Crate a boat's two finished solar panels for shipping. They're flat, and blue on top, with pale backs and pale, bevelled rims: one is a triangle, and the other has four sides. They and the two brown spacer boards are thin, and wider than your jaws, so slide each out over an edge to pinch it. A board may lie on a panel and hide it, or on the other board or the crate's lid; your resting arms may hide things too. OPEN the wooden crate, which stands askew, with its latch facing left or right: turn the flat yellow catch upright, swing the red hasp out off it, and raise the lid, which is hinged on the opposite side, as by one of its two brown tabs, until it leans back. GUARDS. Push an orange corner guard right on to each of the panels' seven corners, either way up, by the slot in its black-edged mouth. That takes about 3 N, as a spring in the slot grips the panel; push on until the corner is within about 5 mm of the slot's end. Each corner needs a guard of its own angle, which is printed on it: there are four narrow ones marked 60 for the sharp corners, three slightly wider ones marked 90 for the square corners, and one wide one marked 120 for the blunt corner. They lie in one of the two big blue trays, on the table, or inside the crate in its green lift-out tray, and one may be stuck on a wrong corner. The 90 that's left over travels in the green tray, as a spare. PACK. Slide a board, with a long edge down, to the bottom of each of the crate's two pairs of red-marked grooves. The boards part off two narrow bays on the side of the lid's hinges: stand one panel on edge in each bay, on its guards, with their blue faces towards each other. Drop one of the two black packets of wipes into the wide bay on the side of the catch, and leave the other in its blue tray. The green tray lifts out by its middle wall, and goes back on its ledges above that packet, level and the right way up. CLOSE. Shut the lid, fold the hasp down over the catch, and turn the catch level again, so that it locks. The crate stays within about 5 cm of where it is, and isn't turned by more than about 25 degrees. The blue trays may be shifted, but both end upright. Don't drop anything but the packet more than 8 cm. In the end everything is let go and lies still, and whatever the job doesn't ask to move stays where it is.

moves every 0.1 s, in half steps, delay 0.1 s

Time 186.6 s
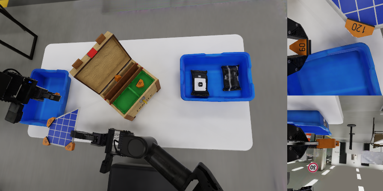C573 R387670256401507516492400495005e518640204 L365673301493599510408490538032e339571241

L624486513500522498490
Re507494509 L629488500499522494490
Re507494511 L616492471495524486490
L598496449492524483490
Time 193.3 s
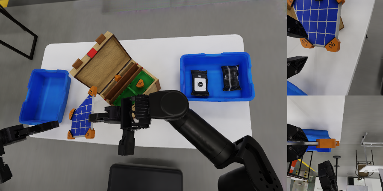C573 R422645270412547496452412500005e539616226 L385646264536588531411543482039e315579181

R525448534495490466496 L492478479501472486500
R523452536495494464496 L491482485501476488500e518528436
R522458540493500465496 L493486491501484492500e516524454
R522462542492504463496 L500486496503488492500
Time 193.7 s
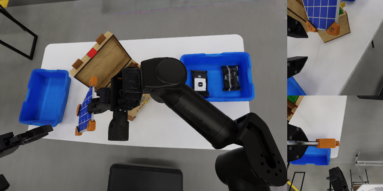C573 R428635277427567488432427501005e535602238 L382643259537585538420550466039e318583166

R522466546492508461496 L500490500502494496500
R521468548492512461496e455452538 L500494502
R521478552492520461496e455456532 L502496504
R517484555492524461496 L501496506
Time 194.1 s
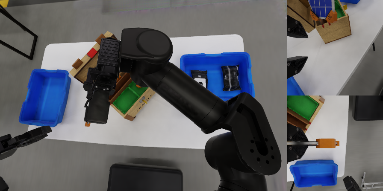C573 R433629286449585487414450512005e528591246 L382642258538584539423552463039e319585163

R519494554494530460496 L501496506
R517502553496534462496 L500496504
R519512550499534464496
R517516549501536466496e463446515
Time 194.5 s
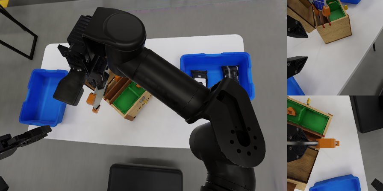C573 R437628297472596493409476535005e519582251 L382642259538584540423552463039e319585163

R516524545501538468496e463448512
R521524548505540467496
R516526539504534474496
R513522529502526480496
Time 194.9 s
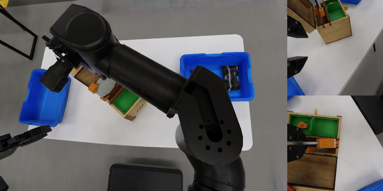C573 R440632307492600499419494559005e510574254 L382642259538584540423552463039e319585163

R509512515501514490496e478482502
R504504504e496482500
R507498505
R506502503
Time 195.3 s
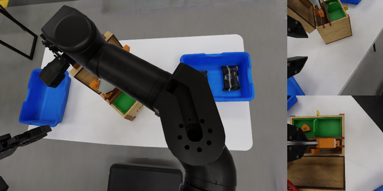C573 R440634309498600500425499566005e506572254 L382641259538584540423552463039e319585163

R504502502
R504502502
hold
hold
hold
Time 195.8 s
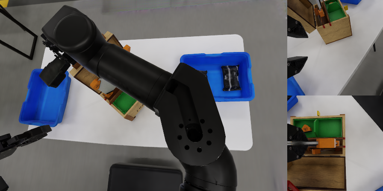C573 R441634310499600500425499566005e506572254 L382641259538584540423552463039e319585163

hold
R500514500
R500528500
R502538498
R502540496
R500538496e496502500
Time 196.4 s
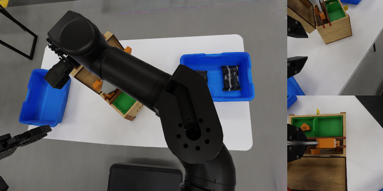C573 R441639310498600501425498566005e506573254 L382641259538584540423552463039e319585163

R500538496e494500501
R504520502
R498506498
R496502496
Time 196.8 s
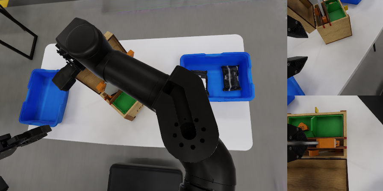C573 R442645310499600500425499566005e506574254 L382641259538584540423552463039e319585163

R496502496
R496500496
R496500496
R498502496
R498502498
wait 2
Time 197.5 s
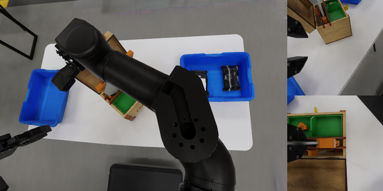C573 R441645310499600500425499566005e506574254 L382641259538584540423552463039e319585163

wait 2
R500522498
R498544496
R499562494
R498564496
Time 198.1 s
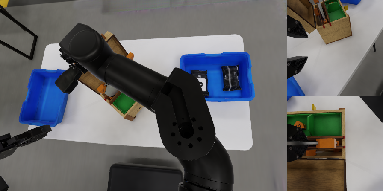C573 R441650309498600500425498566005e506577254 L382641259538584540423552463039e319585163

R500564498
R502562498
R502554498
R500546496
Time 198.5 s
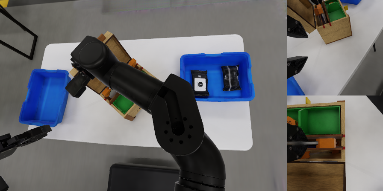C573 R440663309498600500425499566005e504583253 L382641259538584540423552463039e319585163

R500538496
R500534496
R500520498
R500506498e496512496
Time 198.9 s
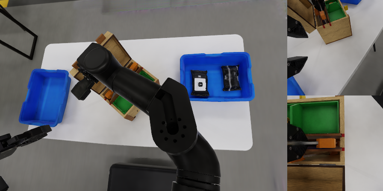C573 R440670309498600500425499566005e502586253 L382641259538584540423552463039e319585163

Re496510498
hold
hold
hold
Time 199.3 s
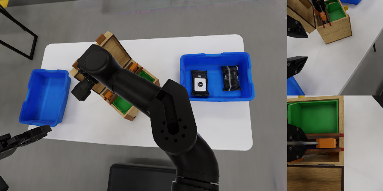C573 R440671308499600500425499566005e502588253 L382641259538584540423552463039e319585163

hold
hold
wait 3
R500500500500498498514
R500500500500498498507
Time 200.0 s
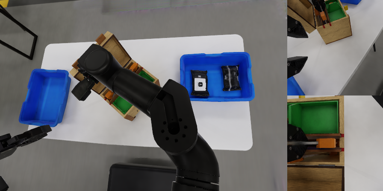C573 R440670309499600500425499566006e502588253 L382641259538584540423552463039e319585163

R498502500500500500505
hold
hold
hold
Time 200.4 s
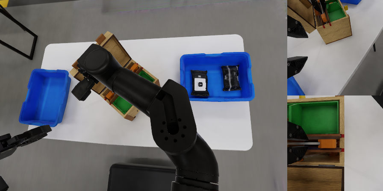C573 R440670309499600500424499566012e502587253 L382641259538584540423552463039e319585163

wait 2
R500476500
R500450500
R500434504
R500434504
R500460502
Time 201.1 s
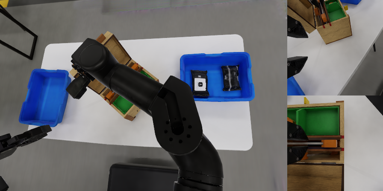C573 R440662308499600500424500565012e503584253 L382641259538584540423552463039e319585163

R500484502
hold
hold
hold
hold
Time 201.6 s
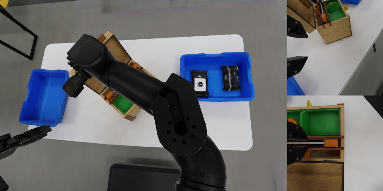C573 R440658309499600500424499565012e504582253 L382641259538584540423552463039e319585163

hold
hold
R526494502502494500540
R552490501506490497540
R589490502510486495540
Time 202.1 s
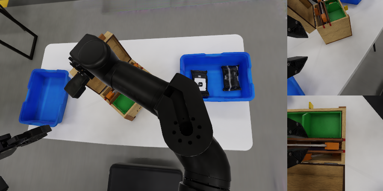C573 R444657309499600501423499564031e509581253 L382641259538584540423552463039e319585163

R604494498512478495540
R622504499512476495540
R626512496512476495531
R628524496511478493517
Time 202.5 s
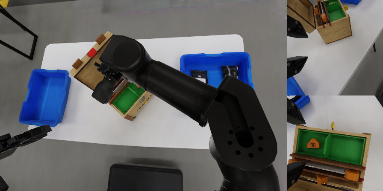C573 R467657309502600510414497551083e528579249 L382641259538584540423552463039e319585163

R626532496511476493506e586514452
R622544495512476495500e578520449
R618556493510480497500
R616564491510480495500
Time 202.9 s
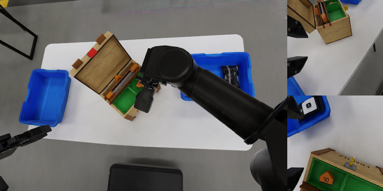C573 R493663310504598520407496535095e545580239 L382641259538584540423552463039e319585163

R614572489507480493500
R611580488507480493500
R610582492508482495500
R603584488506484495500
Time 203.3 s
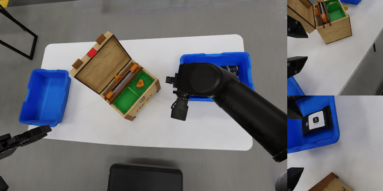C573 R516677310503595530402497520095e554582231 L382641259538584540423552463039e319585163

R593582489506486495500e515532472
R571568487502490496500e510530479
R551552489500494498500
R524524498
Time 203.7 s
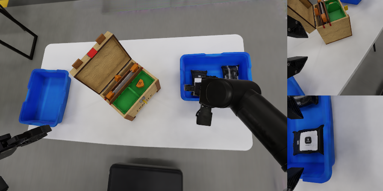C573 R533691309503594534400500510095e558586226 L382641259538584540423552463039e319585163

R509512493
R501506494
R501506494
R502506496
R502506496
R502504496
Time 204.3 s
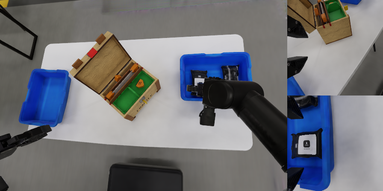C573 R535693309503594534400500509095e558587225 L382641259538584540423552463039e319585163

R500504496
R498502498
hold
hold
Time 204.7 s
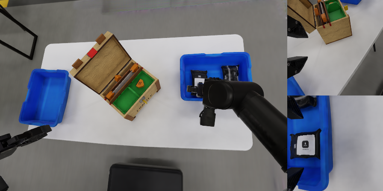C573 R535693308503594534400500509095e557588226 L382641259538584540423552463039e319585163

hold
R495520509500504500500
R492540519500506500500
R492556521500506500500
R500562522
R504560520
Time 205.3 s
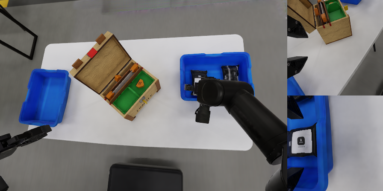C573 R533701312504594534401499512095e553592230 L382641259538584540423552463039e319585163

R508552517
R507528509
R504510502
hold
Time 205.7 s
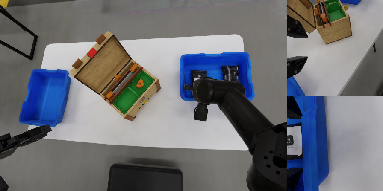C573 R533710315504594534401500512095e546596233 L382641259538584540423552463039e319585163

hold
hold
R500500502500502500460 L499488512498506504526
R500500500500502500460 L500476526497512506526
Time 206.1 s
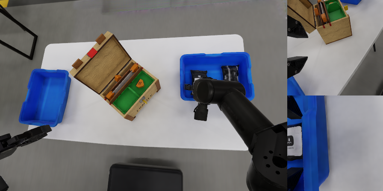C573 R534710315504594534401500513092e546596233 L382641259538584539422552464042e319584165

R500498500500500500460 L508468541497518508519
R502498500500500500460 L513466549495522511507
R500500500500500500460 L528466558495526513500
R500500500500500500460 L538466563495526513500
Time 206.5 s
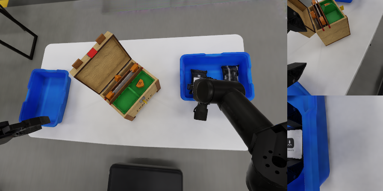C573 R534710315504594534401500513066e547596233 L384635268537588531415545473064e316578183

R500474500500500500460 L554472561495528511500
R500450500 L564478562495530511500
R501418508 L573490555497528508500
R497402508 L581498549497526506500
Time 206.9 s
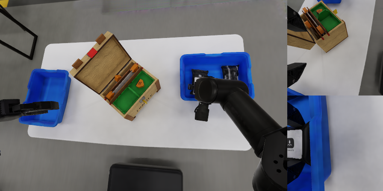C573 R534704314505594533401501513066e550593231 L396630280535592520408537490065e319569211

R480394498505506514490 L586506536496524504500
R462392485508512523490 L589512530496522504500
R447402467509516535490 L588516522496522504500
R426410459512518545490 L592518517496522502500
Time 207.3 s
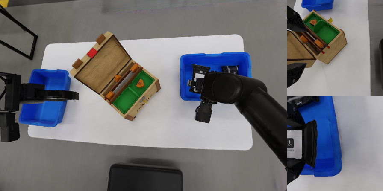C573 R529684311496593535403488520066e560585223 L414631288534593513406534506065e331562232

R417426452512516547490 L591522512496520500500
R407436446511514549490e540502416 L591526510496518500500
R400446445513512549490e531504423 L591528504496518500500e578490557
R394456446515510549490 L588530500498518500500e579492551
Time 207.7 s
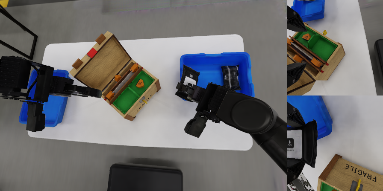C573 R512668301469583546417453529066e570583207 L434635290536593505408535518065e347561246

R388472438511506549490 L584534494498518502500
R388482438510506547490 L585536490498516500500
R393498432508508545490 L581536484498514500500
R392508424506508544490 L579532485498514498500
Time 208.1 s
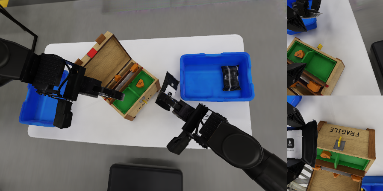C573 R489661291446562557441424527066e573584196 L453641289537593499411535529065e363561255

R411514426502510538490 L571530485498512498500
R419514427499510534490 L561530484498510500500
R440512441498510526490 L549524485498508500500
R453512448496508520490 L541520486498508498500
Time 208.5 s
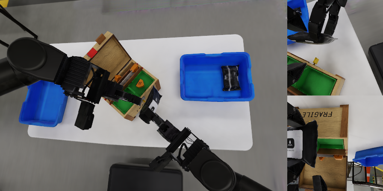C573 R472662278436544564466410528066e572590194 L467647285537593494414537535065e375564259

R477506474497504510490e495522490 L520512496
R491504489e499512490 L504506500
hold
hold
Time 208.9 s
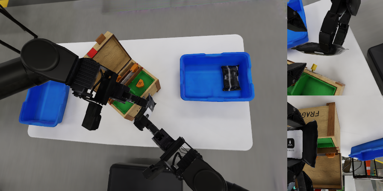C573 R468663273435540564473409530066e572593192 L471648284538592492415538537065e379566260

hold
hold
hold
hold
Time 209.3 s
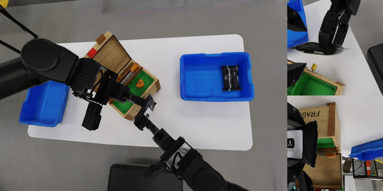C573 R468663273435541564473409530066e572594192 L471648284538592492415538537065e379566260

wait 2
L506518499
L514538497
L522556494
L524562494
L520556494
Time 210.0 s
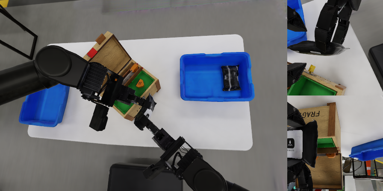C573 R468663273435541564473409530066e572594192 L474656284538592493415538537065e382570261

L518546494
L510526497
L502510498
hold
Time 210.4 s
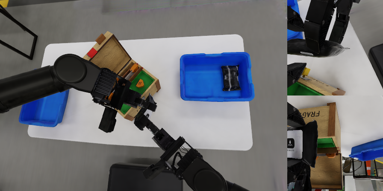C573 R468663273435541564473409530066e572594192 L477663283538592492415538537065e386574261

hold
L500502500500498502460
L500502500500498502460
L502500496500500500460
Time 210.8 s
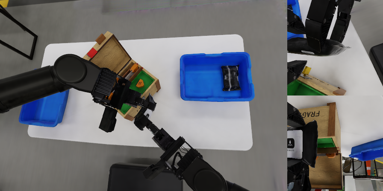C573 R468663273435541564473409530066e572594192 L476664284537593493415537537046e386574261

L504498496500500500464
L500498498500500500474
L502498498500500500477
L502498498500500500477
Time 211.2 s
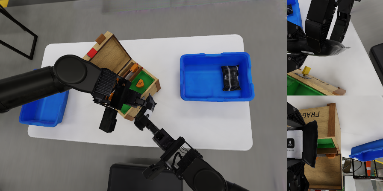C573 R468664273435541564472409530065e572594192 L477664283537593493415537537024e386574261

L502498498498500500477
hold
hold
hold
hold
